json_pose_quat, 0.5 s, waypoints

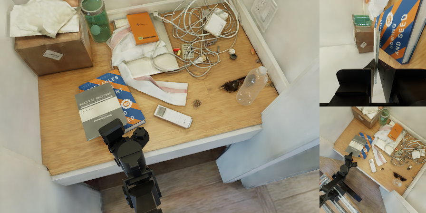R 407 123 111, 86 43 -27, -27 -6 -96, 3. Camera 148 7 775, 42 -7 -91, -17 -99 0
{"arm": {"position": [0.407, 0.123, 0.111], "rotation": [0.524, -0.665, 0.440, -0.299], "gripper": 0.003}}

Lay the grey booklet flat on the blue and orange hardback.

{"arm": {"position": [0.444, 0.087, 0.090], "rotation": [0.525, -0.670, 0.432, -0.297], "gripper": 0.016}}
